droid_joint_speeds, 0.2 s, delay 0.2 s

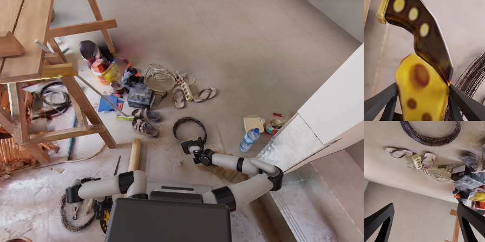R joints -80 61 -94 -136 -90 -13 -57, 393 -75 379, 76 4 -64, -26 93 -26, 74. L joints 2 91 -50 -96 -86 -53 -14, 4 453 68, -54 0 -84, -18 98 12, 57. Camera -107 -7 1415, 52 0 -85, 4 -100 3

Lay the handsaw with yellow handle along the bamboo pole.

[0.00, 0.00, 0.00, 0.00, 0.00, 0.00, 0.00, 0.17, 0.04, -0.10, 0.06, 0.10, -0.06, -0.02, 0.01, 0.81]
